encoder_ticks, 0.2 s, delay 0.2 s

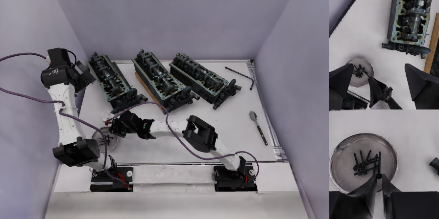R joints 70 135 101 11 -11 -9, 200 316 88, 13 91 -39, 99 -12 6, 9. L joints 17 85 106 -73 -5 -25, 318 404 311, 55 26 -80, 63 -75 19, 86. Camera -169 40 963, 49 0 -87, -1 -100 -1
2841,3589,3192,2176,1926,1941,9,2242,3020,3250,1218,1996,1768,86

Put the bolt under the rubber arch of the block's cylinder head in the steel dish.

2856,3635,3240,2169,1905,1975,0,2242,3020,3250,1218,1996,1768,86
